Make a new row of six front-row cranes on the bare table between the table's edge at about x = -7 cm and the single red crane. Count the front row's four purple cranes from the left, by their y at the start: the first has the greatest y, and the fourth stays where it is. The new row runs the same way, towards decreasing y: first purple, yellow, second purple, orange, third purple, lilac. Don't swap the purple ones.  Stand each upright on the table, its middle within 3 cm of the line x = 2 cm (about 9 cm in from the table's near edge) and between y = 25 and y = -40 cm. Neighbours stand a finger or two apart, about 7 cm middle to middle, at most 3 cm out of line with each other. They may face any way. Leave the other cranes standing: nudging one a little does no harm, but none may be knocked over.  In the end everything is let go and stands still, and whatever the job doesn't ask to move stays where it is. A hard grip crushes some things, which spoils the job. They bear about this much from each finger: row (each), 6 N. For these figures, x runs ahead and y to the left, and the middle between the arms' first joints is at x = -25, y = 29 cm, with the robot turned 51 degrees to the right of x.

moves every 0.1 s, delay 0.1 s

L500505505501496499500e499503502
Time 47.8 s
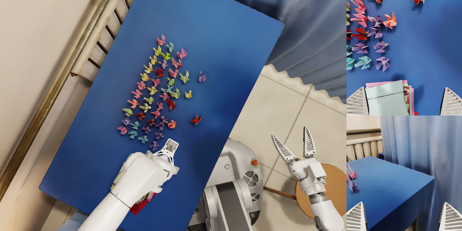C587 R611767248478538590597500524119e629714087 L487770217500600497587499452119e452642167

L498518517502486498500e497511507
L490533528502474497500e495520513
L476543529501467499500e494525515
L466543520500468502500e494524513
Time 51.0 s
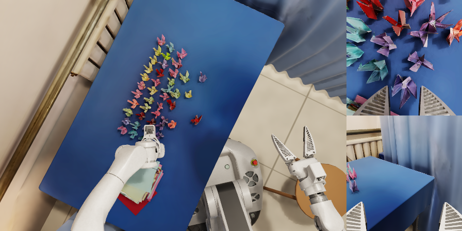C587 R611767248478538590597500524119e629714087 L476806228500600499600500505048e450660180

L499502502
L499502502
L499502503
L500502503
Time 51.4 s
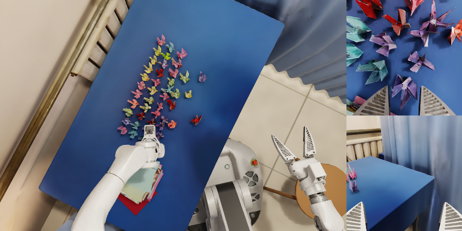C587 R611767248478538590597500524119e629714087 L476807228500600499600500505048e450660180

L500502503
L500502502
L499502502
L499503502
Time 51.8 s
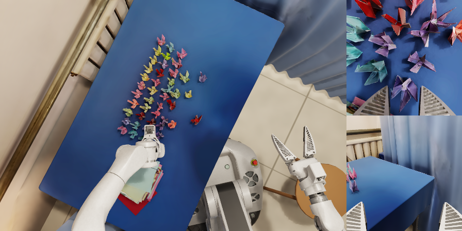C587 R611767248478538590597500524119e629714087 L476808228500600499600500505048e450661181

L499502502
L500501503
L500500503
L500500502
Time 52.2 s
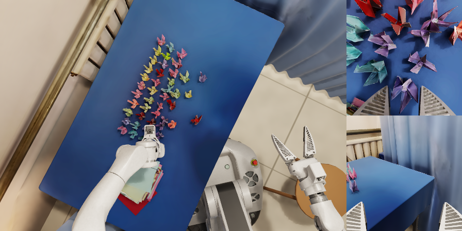C587 R611767248478538590597500524119e629714087 L476809228500600499600500505048e450661181

L500500502
L500500502
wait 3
L500500500500500500492
L500500500500500500492
hold
hold
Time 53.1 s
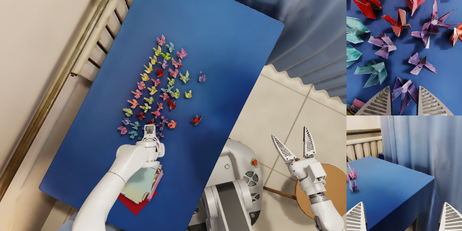C587 R611767248478538590597500524119e629714087 L476809229500600500600500505041e450661181

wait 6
L500489500
L500478500
L500467499
L500462498
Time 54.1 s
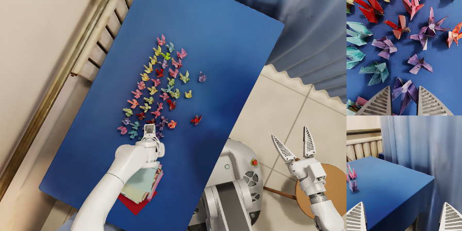C587 R611767248478538590597500524119e629714087 L476803229499600500600501504041e450658179

L500458499
L500457499
L500473500
L500490500
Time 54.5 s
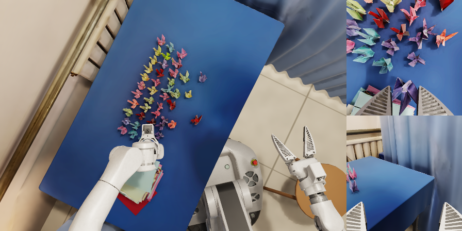C587 R611767248478538590597500524119e629714087 L476788229499600500600501505041e450652173

L501499497
L501500496
L501500496
L500500498
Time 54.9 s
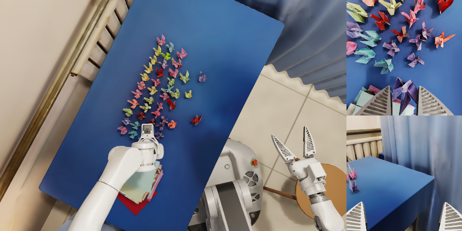C587 R611767248478538590597500524119e629714087 L476787229499600501600501505041e450651172

hold
hold
hold
L508505496499506501500e502502506
L528518485497523504500e508506522
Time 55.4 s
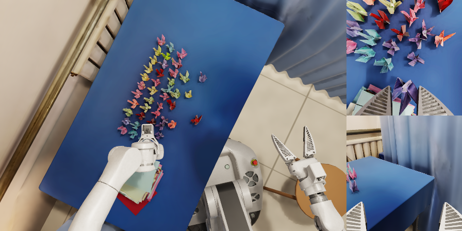C587 R611767248478538590597500524119e629714087 L477787229499600500600501503041e451651174

L554533471496544506500e517515542
L581542455495557503500e524526554
L597541445496560498500e528536555
L595533443497552494500e526539546
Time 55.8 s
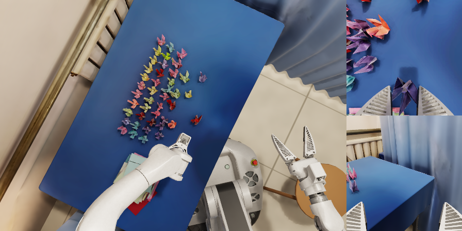C587 R611767248478538590597500524119e629714087 L501798220494600501583506444041e456657187

L567521455498534494500e519530530
L530510476498515497500e509515514
L508503493499504499500
hold
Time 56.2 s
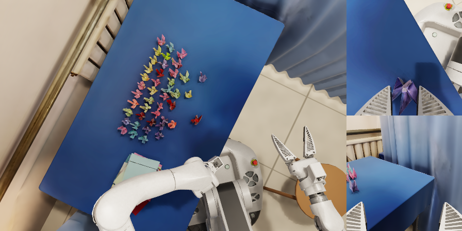C587 R611767248478538590597500524119e629714087 L523805206500600500555500416041e463666198

L501500503
L500500503
L500500503
hold
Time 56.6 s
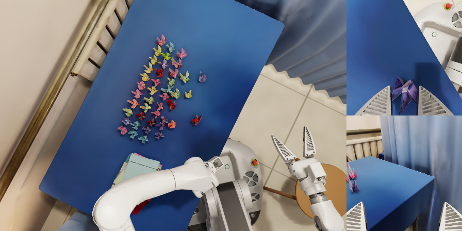C587 R611767248478538590597500524119e629714087 L523805207500600500554500416041e463667198

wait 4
L500502500
L500503500
L500503500
L500503500
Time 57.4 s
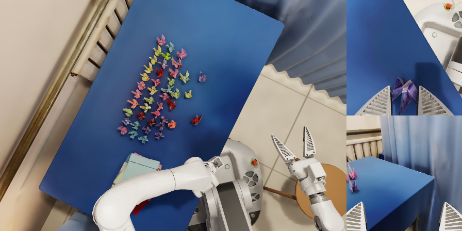C587 R611767248478538590597500524119e629714087 L523805207500600500554500416041e462667198

L500504500
L501504500
L501503500
L500503500
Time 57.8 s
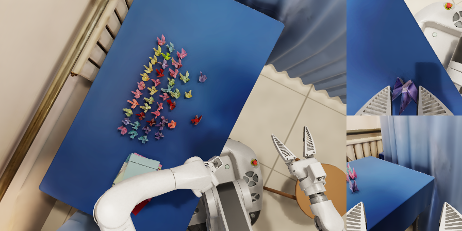C587 R611767248478538590597500524119e629714087 L523806207500600500554500416041e463668199

L500503500
L501503500
L501504500
L501504500
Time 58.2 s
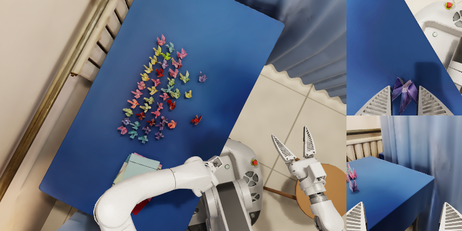C587 R611767248478538590597500524119e629714087 L523807207500600500554500416041e463669199

L501503500
L501503500
L500503500
L500502500
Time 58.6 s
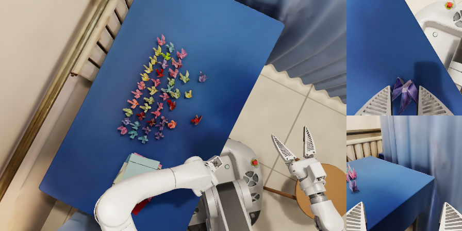C587 R611767248478538590597500524119e629714087 L523808207500600500554500416041e463669199

hold
hold
hold
L501497500500500500519
L501492500500500500519
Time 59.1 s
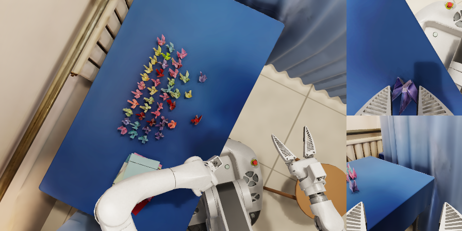C587 R611767248478538590597500524119e629714087 L523808207500600500554500416046e463669199

L501483499500500500510
L500477500
L499469501
L498463501
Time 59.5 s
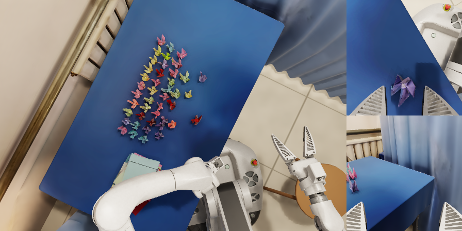C587 R611767248478538590597500524119e629714087 L523802206500600500554500416059e463665198

L498475502
L498491502
L499498499
L499499498
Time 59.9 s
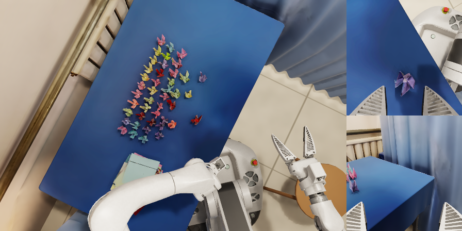C587 R611767248478538590597500524119e629714087 L523794207500600501554500416059e462659195

L499499498
L499499499e503496501
L500499499e503496501
hold
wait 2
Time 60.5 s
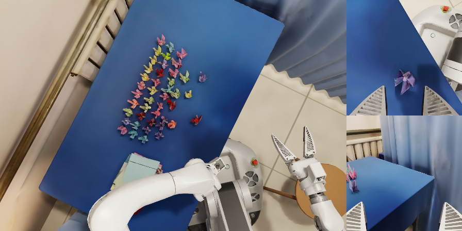C587 R611767248478538590597500524119e629714087 L523794207500600500554500416059e462658195

L497500504500497500500e501498500
L486501516499491501500e499497497
L472502532499482502500e496496494
L458502543499475502500e494495491
L448499550499471501500e492494488
